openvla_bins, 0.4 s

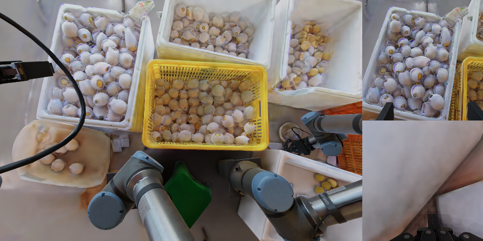R 649 203 1064, -55 45 71, -41 -88 25, 0. L -322 -108 352, -8 -36 93, 99 -9 5, 88. Camera 1071, 4 -12 -99

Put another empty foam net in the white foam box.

126 127 128 129 127 126 0 128 128 128 128 128 128 255
